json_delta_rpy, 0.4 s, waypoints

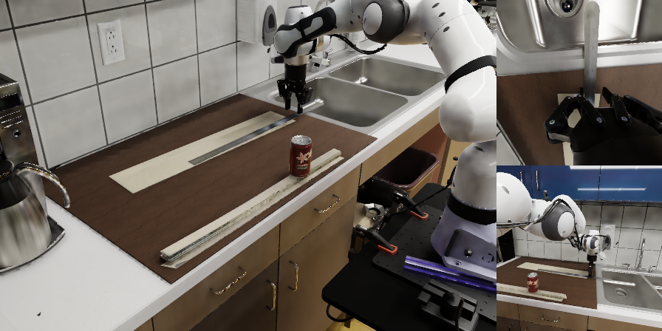R 696 -323 226, -1 0 -100, -100 7 1, 50. Camera -171 959 881, 56 -67 -50, -77 -64 0

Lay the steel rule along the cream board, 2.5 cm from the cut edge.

{"arm": {"position": {"x": 3.3, "y": -1.8, "z": -18.6}, "rotation": {"roll": -0.1, "pitch": -0.3, "yaw": 0.0}, "grip": 0.58}}
